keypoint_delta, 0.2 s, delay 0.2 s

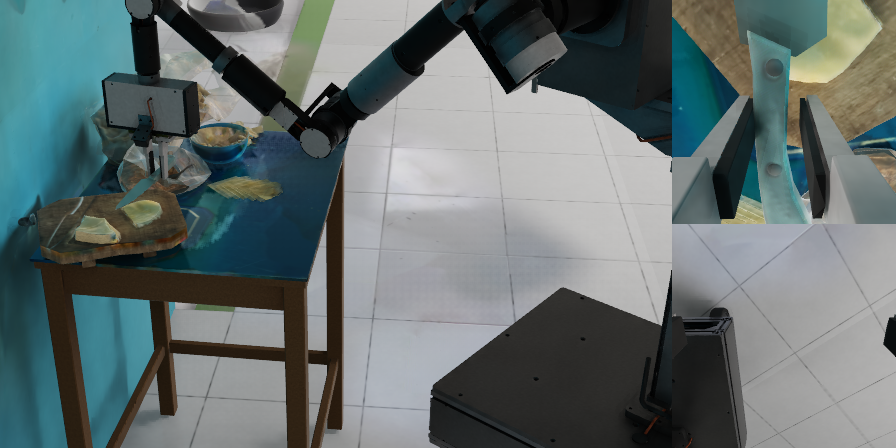R 485 863 2319, 2 100 -1, 67 0 75, 82. L -305 771 1644, 1 100 0, -95 1 32, 17. Base. Head 31 43. Camera 895, 0 47 88, 100 0 0

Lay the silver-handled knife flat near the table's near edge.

R500500500 L604502510516501498483501503 B500500500
